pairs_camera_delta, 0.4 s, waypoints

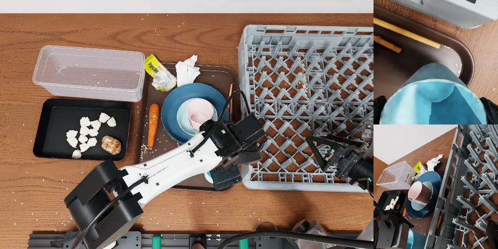R 305 36 711, -58 -56 60, 72 1 70, 90. L 91 111 824, 13 32 94, 30 89 -35, 75. Camera 913, 0 -34 -94

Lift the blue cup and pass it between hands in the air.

R: grip=-1 | L: position x=-23 y=-47 z=-53 rotation rx=-8.7 ry=+15.8 rz=-20.5 grip=-41
